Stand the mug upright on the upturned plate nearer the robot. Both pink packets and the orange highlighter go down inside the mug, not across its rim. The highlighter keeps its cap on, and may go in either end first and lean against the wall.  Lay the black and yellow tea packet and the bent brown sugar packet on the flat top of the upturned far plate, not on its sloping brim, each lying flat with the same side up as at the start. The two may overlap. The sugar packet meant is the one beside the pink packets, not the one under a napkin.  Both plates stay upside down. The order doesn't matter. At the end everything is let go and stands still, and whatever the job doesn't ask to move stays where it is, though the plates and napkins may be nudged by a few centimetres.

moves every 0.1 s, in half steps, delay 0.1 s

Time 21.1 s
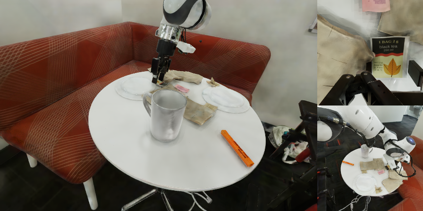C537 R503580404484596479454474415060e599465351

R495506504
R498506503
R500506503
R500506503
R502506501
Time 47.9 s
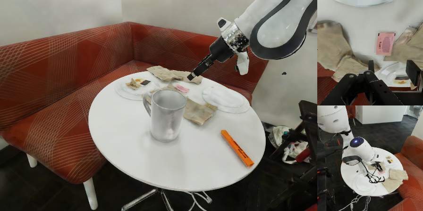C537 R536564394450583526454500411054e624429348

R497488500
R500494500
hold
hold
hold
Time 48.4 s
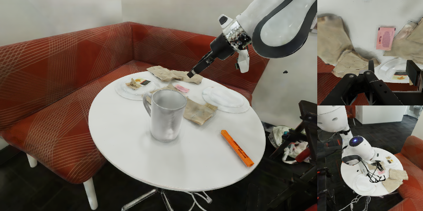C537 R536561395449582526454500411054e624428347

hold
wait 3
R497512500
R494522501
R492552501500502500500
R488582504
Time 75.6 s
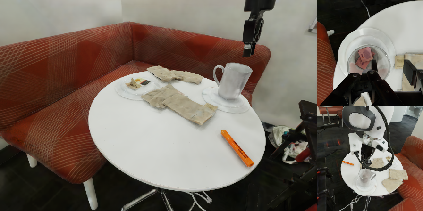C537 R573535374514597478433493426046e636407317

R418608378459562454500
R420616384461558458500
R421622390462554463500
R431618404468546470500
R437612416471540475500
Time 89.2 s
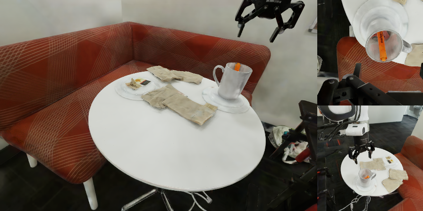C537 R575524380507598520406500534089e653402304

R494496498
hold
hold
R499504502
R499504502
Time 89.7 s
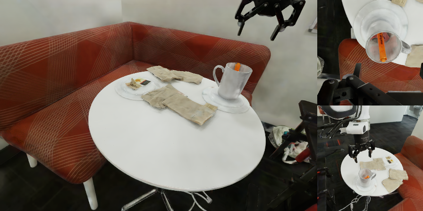C537 R575523379507598518406500535089e653402304

R499504502
hold
hold
hold
hold
hold
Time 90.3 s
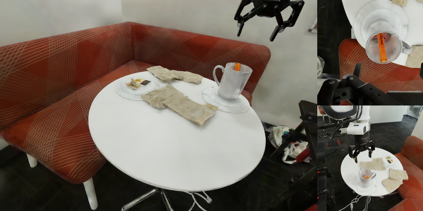C537 R575524379508598518406501535089e653402304

hold
hold
hold
hold
hold
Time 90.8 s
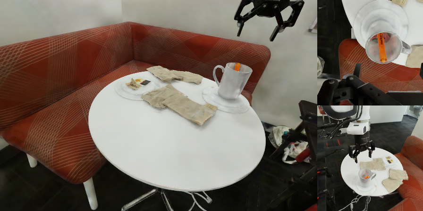C537 R575524379508598518406501535089e653402304

hold
hold
hold
hold
hold
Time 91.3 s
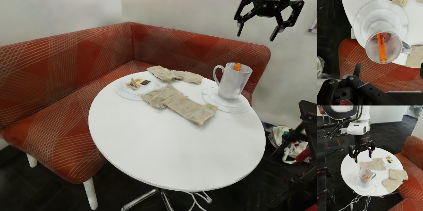C537 R575524379508598518406501535089e653402304

done
